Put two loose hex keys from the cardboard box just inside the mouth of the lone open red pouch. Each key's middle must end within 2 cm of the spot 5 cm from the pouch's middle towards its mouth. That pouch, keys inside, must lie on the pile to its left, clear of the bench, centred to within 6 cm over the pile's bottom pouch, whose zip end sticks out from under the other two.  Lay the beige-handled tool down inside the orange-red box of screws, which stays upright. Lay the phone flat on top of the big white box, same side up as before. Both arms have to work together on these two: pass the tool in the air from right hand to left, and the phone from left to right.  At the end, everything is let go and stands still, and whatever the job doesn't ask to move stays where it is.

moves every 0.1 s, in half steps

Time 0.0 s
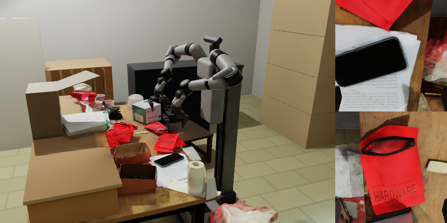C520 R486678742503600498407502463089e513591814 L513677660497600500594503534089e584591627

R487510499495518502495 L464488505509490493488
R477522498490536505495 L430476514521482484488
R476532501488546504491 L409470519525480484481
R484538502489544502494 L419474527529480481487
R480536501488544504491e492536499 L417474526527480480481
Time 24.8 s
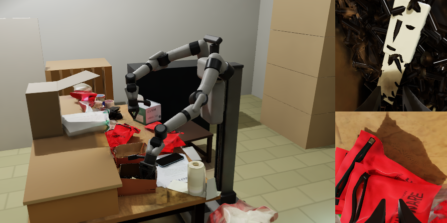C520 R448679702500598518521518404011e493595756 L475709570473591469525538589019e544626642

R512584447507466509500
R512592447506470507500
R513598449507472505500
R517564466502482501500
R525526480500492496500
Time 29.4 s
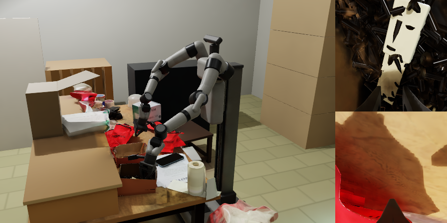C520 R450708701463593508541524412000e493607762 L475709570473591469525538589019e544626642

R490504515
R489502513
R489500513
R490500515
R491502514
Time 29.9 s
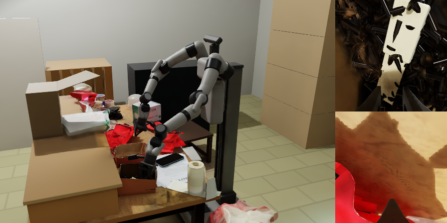C520 R449708704463593508540524412000e493607764 L475709570473591469525538589019e544626642

R491502512
R492500510
R491500514
R491502512
R493502512
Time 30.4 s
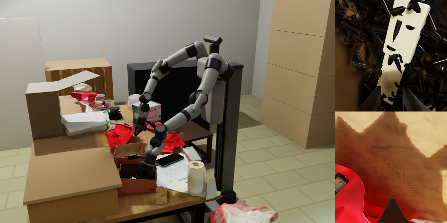C520 R449709705464593508540523411000e493607765 L475709570473591469525538589019e544626642

R492502514
R489502517
R490500515
R487500518
R486500520
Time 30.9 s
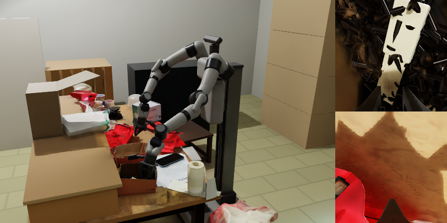C520 R449709707464593507541522411000e493606766 L475709570473591469525538589019e544626642

R485500522
R487500523
R487500523
R488500521
R488500521
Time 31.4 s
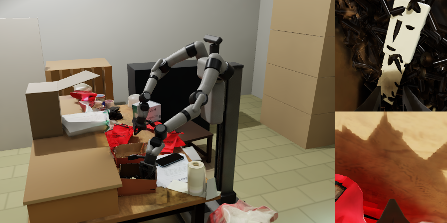C520 R447709709464593507540522411000e493606767 L475709570473591469525538589019e544626642

R488500521
R490500515
R492500510
R492500510
R493500508
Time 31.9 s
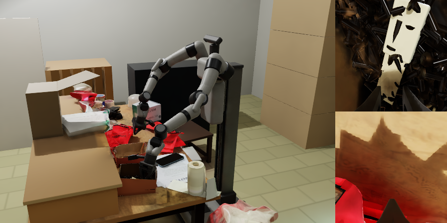C520 R447709711464593507540523411000e493606768 L475709570473591469525538589019e544626642

R493500506
R496500505
R497500503
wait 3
R511500489
R521498478
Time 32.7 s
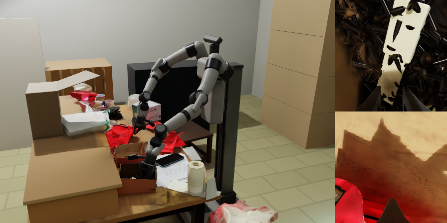C520 R447709711463592508540524411000e493606768 L475709570473591469525538589019e544626642

R517502466499500504500
R510504457496498505500
R502508451496498505500
R493510450495498507500
R492512454495500507500
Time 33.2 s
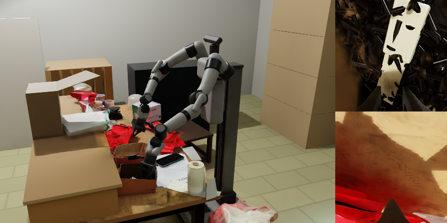C520 R446710703457590506539525412000e493608764 L475709570473591469525538589019e544626642

R494512453495498507500
R493510450495498507500
R494512448493498506500
R494508466494498504500
R495506481
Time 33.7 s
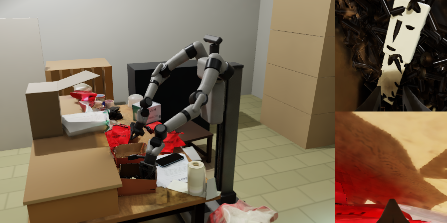C520 R442712696452588504539525412000e494612758 L475709570473591469525538589019e544626642

R493504497
R492502503
R495502507
R495502507
R495502507
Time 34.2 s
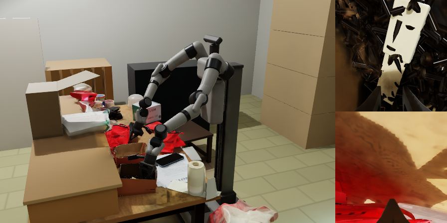C520 R441712696452588502540524411000e494612757 L475709570473591469525538589019e544626642

R494502510
R492502514
R492502516
R492502516
R492502514
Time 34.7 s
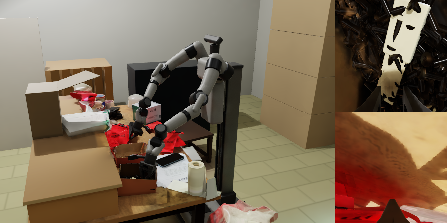C520 R441712697453588502540523412000e494612758 L475709570473591469525538589019e544626642

R492504516
R493504512
R494502510
R496502509
R497502507
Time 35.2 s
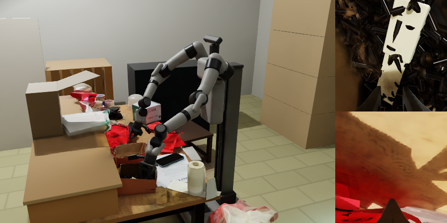C520 R440713699453588502540523412000e494612759 L475709570473591469525538589019e544626642

R497502507
R499502508
R498502506
hold
hold
hold
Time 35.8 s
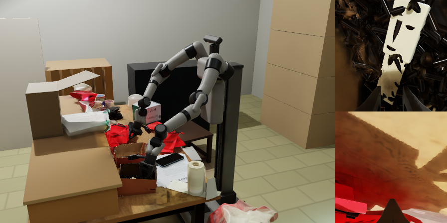C520 R439713700453588502540524411000e494612759 L475709570473591469525538589019e544626642

hold
R516488487
R532476474503502499500
R539458476510504491500
R534442483517506483500
R528432487523508479500
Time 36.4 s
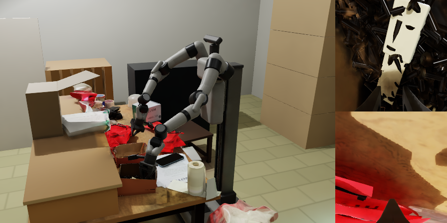C520 R445707700460591512538529412000e493608759 L475709570473591469525538589019e544626642

R527428485525508480500
R526432493526508478500
R530434494526508478500
R519460490515504489500
R512486485
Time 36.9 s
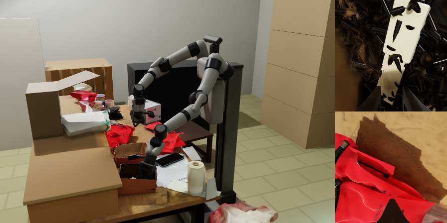C520 R449691700477591534536541416000e494601749 L475709570473591469525538589019e544626642

R509498488
R507502492
R507502494
R507502494
R507502494
R506502496
R503500497
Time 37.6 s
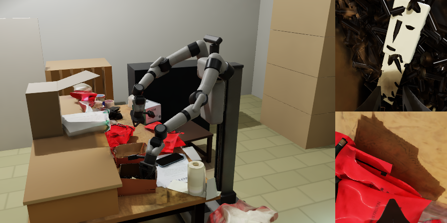C520 R450690699476591534537541416000e494601748 L475709570473591469525538589019e544626642

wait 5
R490502515487506499500
R478502530475512497500
R464502548468518499500
R457500556470520501500
R462500548468518500500
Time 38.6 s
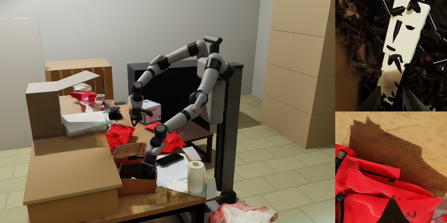C520 R446692706482597515529520407000e493599762 L475709570473591469525538589019e544626642

R462500543468518500500
R466504538472514500500
R467506537478512500500
R480508524485510501500
R484512513491506501500
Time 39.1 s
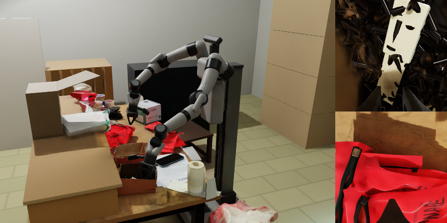C520 R440693714484599499521503402000e493599773 L475709570473591469525538589019e544626642

R487512506495502502500
R489514506
R491512507
R490510505
R491508501
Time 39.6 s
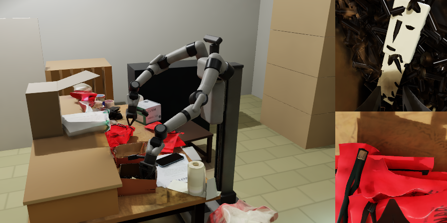C520 R439696716483599498519502402000e493601773 L475709570473591469525538589019e544626642

R492506499
R491508501
R493506502496500500500
R496502500
R496500500
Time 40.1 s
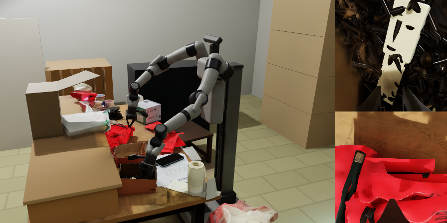C520 R438698716483599497520500402000e493602773 L475709570473591469525538589019e544626642

R494498500
R495498502
R495498502
hold
hold
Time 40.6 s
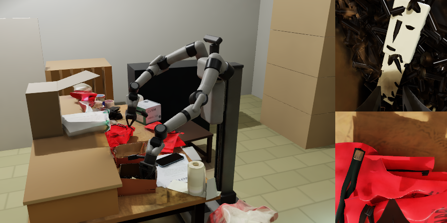C520 R438698716483598496520500402000e493602773 L475709570473591469525538589019e544626642

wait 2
R496504499
R494506500
R494508500
R499508491
R499508491
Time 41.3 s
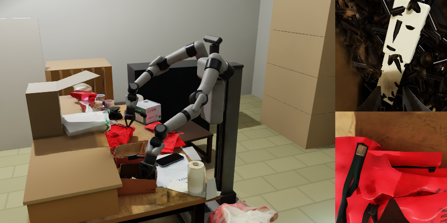C520 R436699716482598496519500402000e492603772 L475709570473591469525538589019e544626642

R498508493
R496508494
R500500500
R500500500
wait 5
R500504500
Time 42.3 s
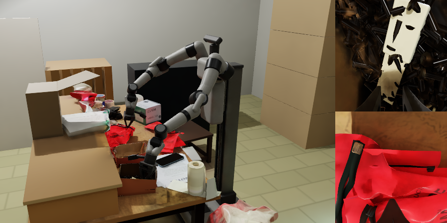C520 R435700716483598496519500402000e492604770 L475709570473591469525538589019e544626642

hold
hold
hold
R500506500
R500506500
R503506503
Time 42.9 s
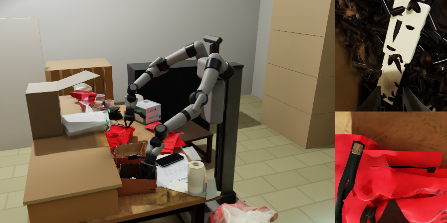C520 R435700716483598496520500402000e492605770 L475709570473591469525538589019e544626642

R507504505
R509504505
R510504506
R510504508
R509502510
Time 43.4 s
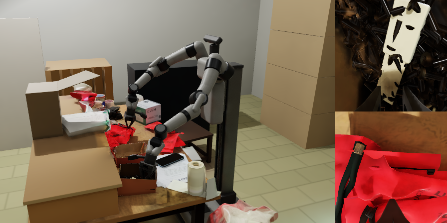C520 R436701716483598496520499402000e492604771 L475709570473591469525538589019e544626642

R508502512
R508502512
R506502513
R506502513
R502502511
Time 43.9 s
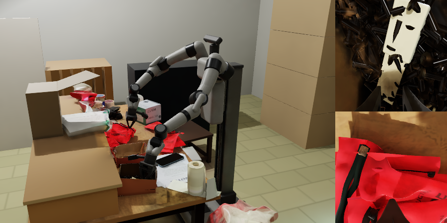C520 R438701717483598495521499402000e493604773 L475709570473591469525538589019e544626642

R501502509
R500502506
R499502508
R500500500
R500500500
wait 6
R500486500 L493472508499502502500
R500486500 L505458504500500500500
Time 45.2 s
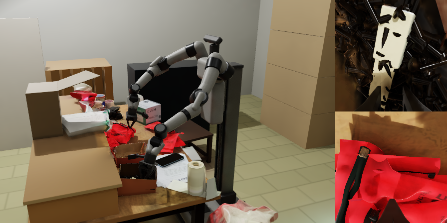C520 R438701717483599496520499402000e493604774 L474710572472591470527538589019e544624642

R499478502 L514414491
R499442502500500500515 L520386482493496502500
R496404500498500499515 L516370487492498503500
R496402511496510494525 L508390524493514508500e586428449
R499416525494522487514 L513424556491528507500e591440458
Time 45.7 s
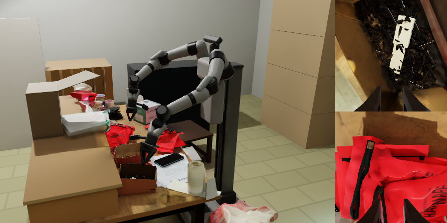C520 R439685719487599495513496401023e494594779 L475685579467590470532540586019e558603632

R508438540493532478518 L529466592490540505500
R513448544493536474512 L531482608487546506500
R513454544491538473517 L523480620488552510500
R511452543490540475512 L514472619487554512500
R509450544492540476517 L512472618487554512500
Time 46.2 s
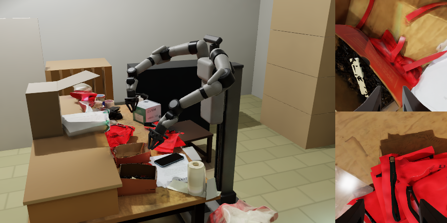C520 R444674729510599488478490403050e497588788 L481683611451585481563550559019e575593628

R509450544493540474511 L517476618487552512500
R511456545491540473516 L515478623487552512500
R512456547491542473512 L513478627489554513500
R512454547493542474517 L511480628491552514500
R511452545493540474512 L513484629491552512500
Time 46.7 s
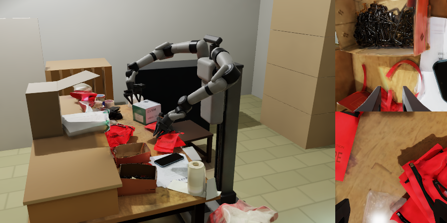C520 R448663740528592473442494419076e503583797 L485680644438579500577561519019e581588628

R511452543490540475517 L513490634493552512500
R513454544491542473512 L512492635492550514500
R508472531495524485506 L512498642497550514500
R500488511499506497500 L513502644499550513500e474526501
R500496496 L512506642499550513500e465534502
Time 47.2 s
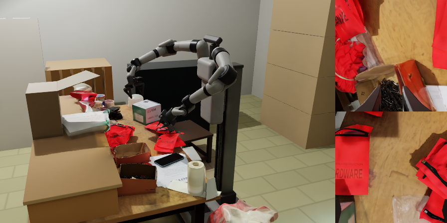C520 R449656748533586462424500435089e508580803 L488680677435572524570569481019e576591629

R501498492 L521514647502548511500
R500496494 L524520649505548510505
R500496494 L522518650505548510505
R500498496 L517518646504546512500
R500498496 L517526635502544511500
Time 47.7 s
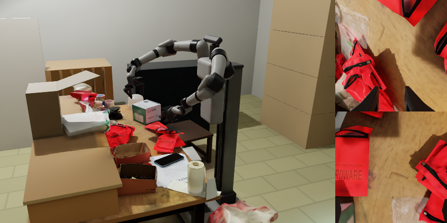C520 R450656747534586462424500435089e508580803 L493684714443565551549576457023e562602633

L510542619503538508500
L503556604502530505500
L487580574501514503500
L478596558502506501500
L485562533
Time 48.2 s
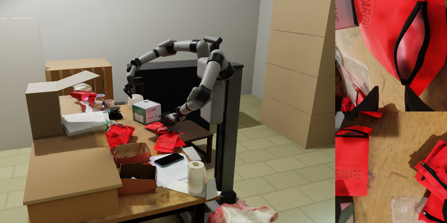C520 R449656747533586462425500434089e507580803 L491702733451563560539577450023e549619643

L500518517
L500494506
L497494501
L499494502
L497494501
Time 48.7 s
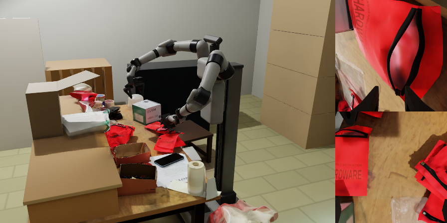C520 R449656747533586462425500434089e507580803 L491704735451563561539578451023e548622644

L497496501
hold
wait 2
L494510515500496500500
L489516528499494502500
L492516531
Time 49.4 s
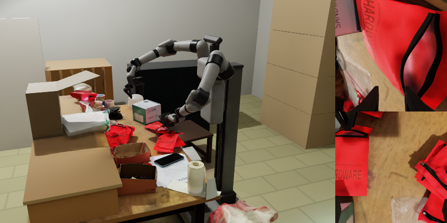C520 R449656747533586462425500434089e507580803 L489703739449561561538579452023e547624646

L493524519
L489526511
L489524506496496499500
L497516507
L496514505
